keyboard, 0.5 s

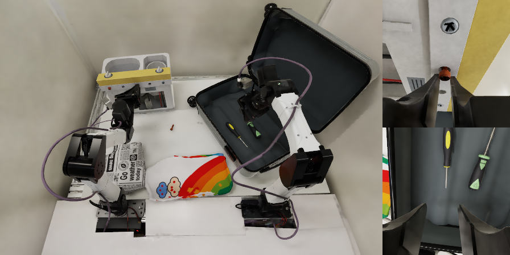R 226 721 500, -27 89 36, 81 1 59, 42. L -268 715 662, -9 1 100, -12 -99 0, 13. Camera 949, -2 85 53, 100 2 0

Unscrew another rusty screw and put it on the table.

L> a2 f1 i1 q1 l10 z20
